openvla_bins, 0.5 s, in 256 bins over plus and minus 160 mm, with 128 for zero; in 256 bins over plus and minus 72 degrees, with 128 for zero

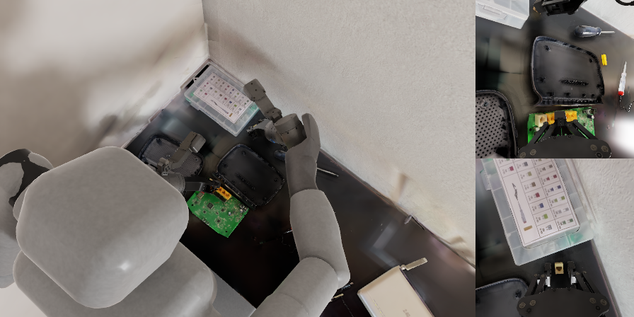R 53 -93 1284, -29 -14 95, 82 -54 17, 28. L -55 70 1226, 68 6 73, 69 31 -66, 0. Camera 1224, 0 -30 -95

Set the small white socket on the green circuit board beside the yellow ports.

127 129 135 128 128 128 0 127 129 129 128 128 128 0
